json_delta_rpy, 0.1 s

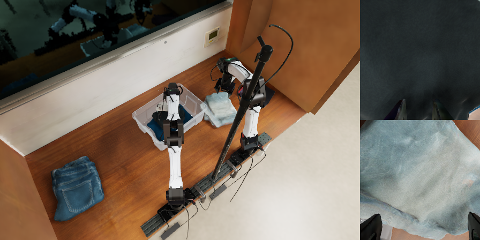R 336 -361 150, -1 1 -100, -91 -42 0, 69. L 435 -50 82, 14 -10 -99, 74 -66 17, 22. Camera -261 422 1248, 45 -34 -82, -60 -80 0

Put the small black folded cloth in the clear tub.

{"right": {"position": {"x": -0.3, "y": -1.3, "z": -17.7}, "grip": 0.73}, "left": {"position": {"x": -1.8, "y": 1.3, "z": 3.8}, "rotation": {"roll": 0.3, "pitch": 0.5, "yaw": 0.1}, "grip": 0.67}}
